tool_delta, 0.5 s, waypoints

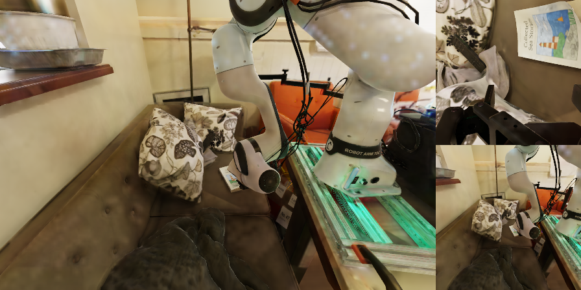R 90 523 669, -18 53 83, 20 84 -50, 87. Camera 78, 0 50 87, 100 0 0

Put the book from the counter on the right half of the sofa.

done
